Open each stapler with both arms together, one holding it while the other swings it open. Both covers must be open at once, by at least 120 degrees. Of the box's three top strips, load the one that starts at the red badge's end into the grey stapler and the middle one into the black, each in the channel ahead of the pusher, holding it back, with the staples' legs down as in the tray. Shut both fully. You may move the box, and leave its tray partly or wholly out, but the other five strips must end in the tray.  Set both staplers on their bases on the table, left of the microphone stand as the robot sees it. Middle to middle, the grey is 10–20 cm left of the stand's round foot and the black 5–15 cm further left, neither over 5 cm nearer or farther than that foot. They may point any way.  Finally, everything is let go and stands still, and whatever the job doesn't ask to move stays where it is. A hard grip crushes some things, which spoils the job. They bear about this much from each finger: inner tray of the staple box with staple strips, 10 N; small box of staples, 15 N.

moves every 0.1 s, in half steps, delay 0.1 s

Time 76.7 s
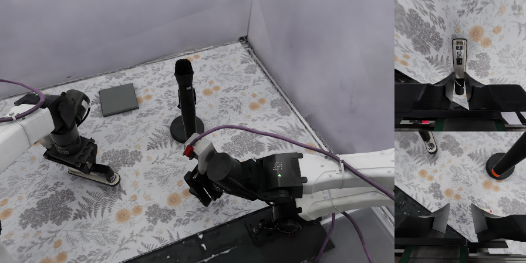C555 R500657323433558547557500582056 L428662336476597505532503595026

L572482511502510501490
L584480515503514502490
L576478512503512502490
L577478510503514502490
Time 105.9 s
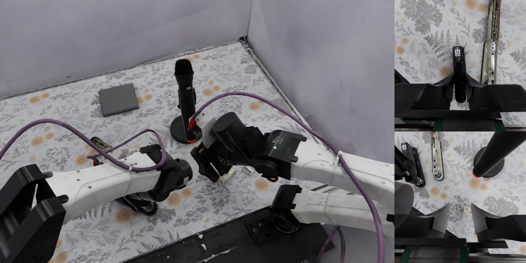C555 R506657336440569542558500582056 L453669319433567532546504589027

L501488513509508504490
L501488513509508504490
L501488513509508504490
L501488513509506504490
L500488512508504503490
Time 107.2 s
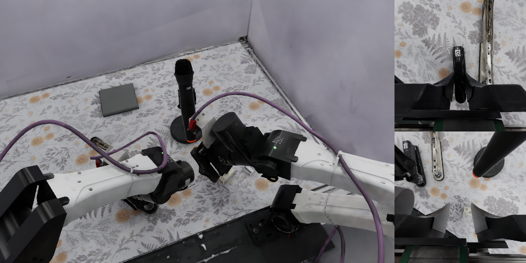C555 R506657336440569542558500582056 L453668320433564537550502587027

hold
hold
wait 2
L499500497500500500521
L499500497500498500521
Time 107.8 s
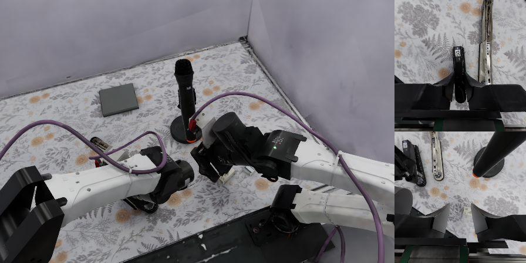C555 R506657336440569542558500582056 L453668320433564537550501587027

L499500497500498500519
hold
L501502496
L501502496
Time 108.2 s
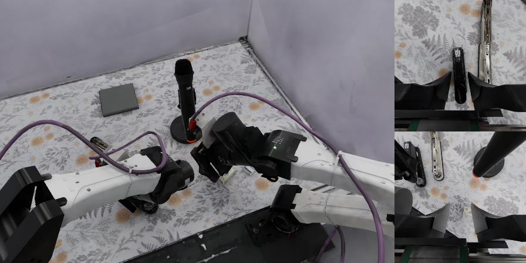C555 R506657336440569542558500582056 L453668321433563538550501587046

L499502497
L504504493490498486500
L508506491483498472500
L514506490474498459500
L519510489471500450500
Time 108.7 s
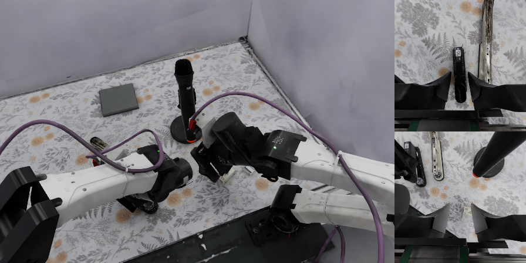C555 R506657336440569542558500582056 L453667320437570534548500588046

L527516489468502447500
L534524484466506446500
R476496493511502509500 L539526485465508444500
R450492489520504520500 L540524486466508442500
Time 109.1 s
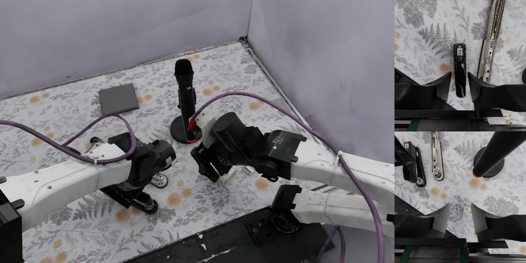C555 R506657336440568542557500582056 L453667320453585523545501589046

R433500470521504526500 L542520487469508441500
R437516465517508525500 L545516489469508441500
R461514484510512518500 L543512490478508454500
R461512484508514520500 L543512490479508452500
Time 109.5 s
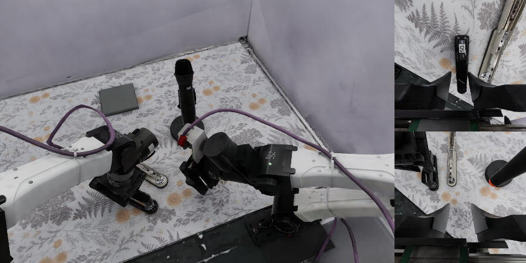C555 R495658327429558541550500587056 L454669318473596510544504589046

R457514479507512522500 L544512488478508450500
R467516481506510516500 L537510491483508457500
R463516473507508519500 L537506495482506455500
R457512474507510522500 L542504494481508449500
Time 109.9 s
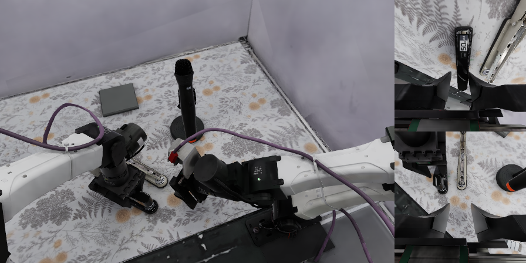C555 R488660322426553542550501587056 L456670317488599500545505589046

R467510481507510519500 L537504495485506457500
R468516476506506516500 L534506496484506456500
R475518483506508513500 L537508495484508458500
R474516481507506514500 L539508495484508458500
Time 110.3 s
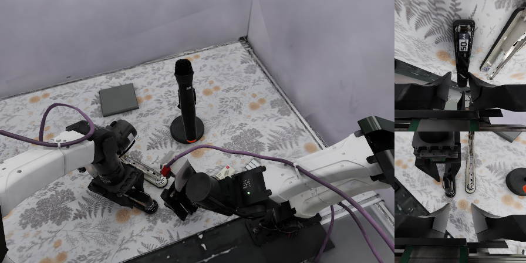C555 R482663315422547542548502588056 L458670316504600493545504589046

R484516487505506511500 L531512497487506465500
R492514494504508508500 L529516495487506470500
R496514499506508506500 L528516494488506471500
R498520496505506503500 L527514499489504473500
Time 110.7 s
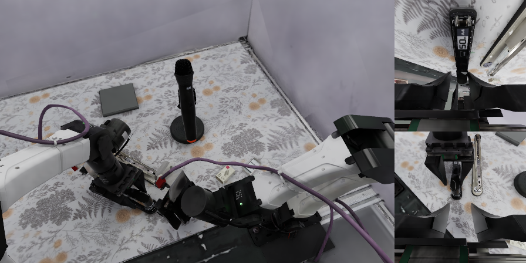C555 R478664311420543541546502589056 L460670315514598488546504589046

R499522497504506501500 L526514498490504475500
R503518499504506501500 L524514499490504475500
R504518501504506501500 L524514499492504476500
R504518501504506501500 L522514500491504477500
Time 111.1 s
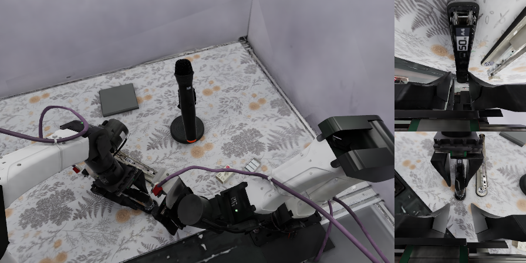C555 R476667308419543540545501589056 L461670315521597485546504589046

R503518502504506501500 L522514500491504477500
R507516504504506501500 L522512500493504478500
R509512508503508499500 L519510500495504482500
R511508512503508499500 L519510500497504483500
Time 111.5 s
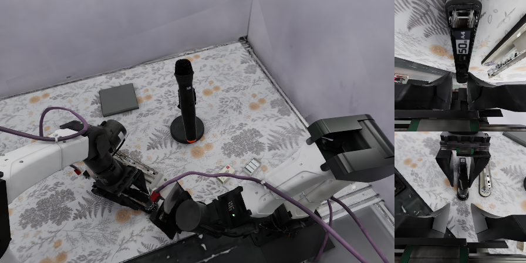C555 R475668307418542540544501590056 L461670315524596483546504589046

R513510513503508499500 L519510500497504486500
R513510513503508499500 L518510502497504486500
R513510513504508498500 L515510503496502488500
R514512512502506497500 L511506502498502492500
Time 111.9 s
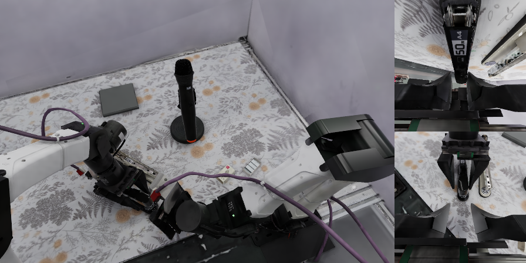C555 R475668307418541541545501589056 L463671315527595482547503588046

R512510508 L506502502
R508508506
R505504503
hold
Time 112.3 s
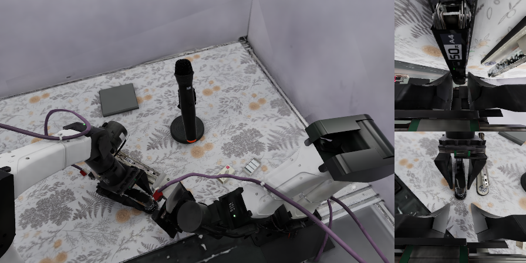C555 R476669309420541543547500588056 L464672315530593481548502588046

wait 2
R477498502500496512500 L503498495499496502500
R457496503500492522500 L506498492499492502500
R455496499499490523500 L507500490499492502500
R455496504501490520500 L505496496500492500500
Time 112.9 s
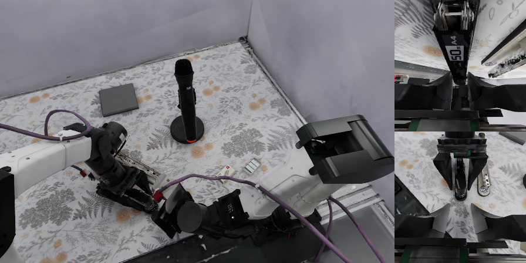C555 R474672309419540543547501588056 L463673314530593480546504588046

R457490503502488518500 L506490502503494499500
R463490502503490514500 L507488504506496499500
R471498505504490508500 L508488503
R474500502504492505500 L506488502
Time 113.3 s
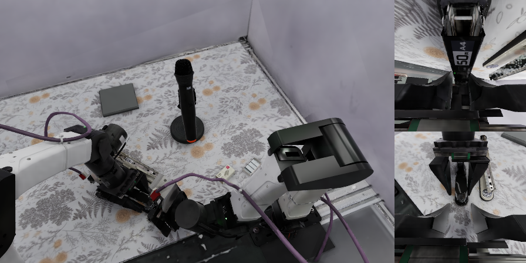C555 R471673310416535542546502589056 L463673314530593481545504589046

R475502505505492503500 L506488502
R478504505503494502500 L504490501
R478500505503494502500 L503496499
R476498503503494502500
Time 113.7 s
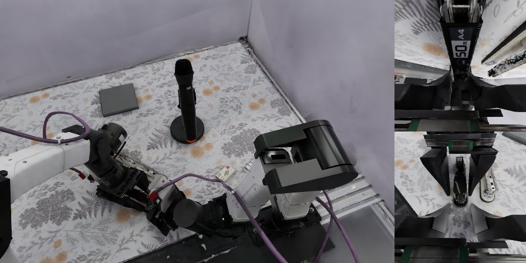C555 R470676312417536543546500589056 L464672314531594483544502590046

R475498505503494502500
R474494502502494504500
R476492501502494504500
R478492497502494501500
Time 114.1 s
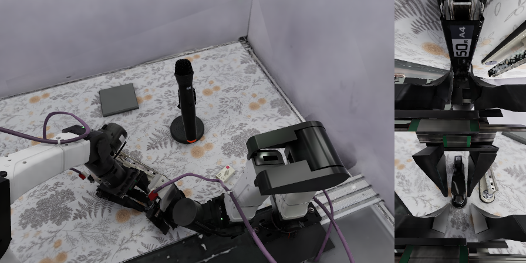C555 R470677313417536543546500589056 L464672314531594483544502590046

R479492496502494501500
R479492496502494501500
R479492496502494501500
R482492498502494501500
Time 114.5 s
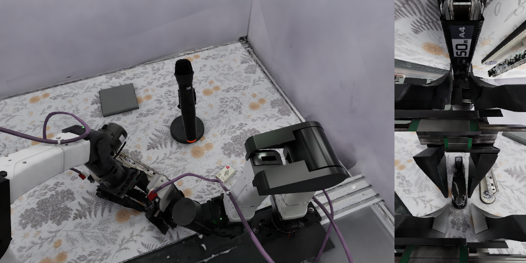C555 R468677313417535542545500589056 L464672314531594483544502590046

R489494498500496500460 L500500500500500500477
R496498499500496500460 L500500500500500500477
R498498499500498500460 L500500500500500500483
R498498499500498500461 L498500499499500502495
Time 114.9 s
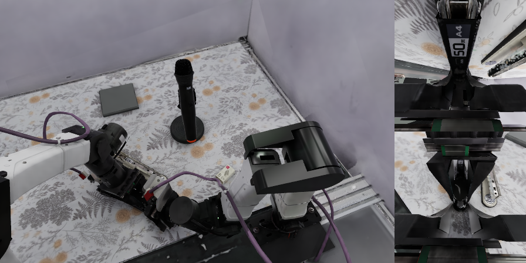C555 R467677313416535541544500590041 L464672314531594483544502590028

R500498500500500500461 L498500499497500501495
R500498500500500500460 L498500499497500501495
L498500499500500500505
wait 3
L485488490495500511500
L470476480492502523500
L464454486496502528500
L461436491501502532500
